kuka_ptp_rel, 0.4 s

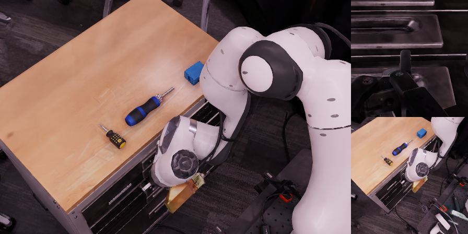R joints -22 45 29 -129 -130 157 122, 481 136 -181, 41 1 -91, -3 100 0, 46. Camera 23 464 1088, 38 -36 -85, -68 -73 0

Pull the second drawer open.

PTP_REL {A1 -0.45, A2 0.07, A3 0.43, A4 -0.20, A5 0.02, A6 -0.25, A7 -0.23}
GRIP(47.0)
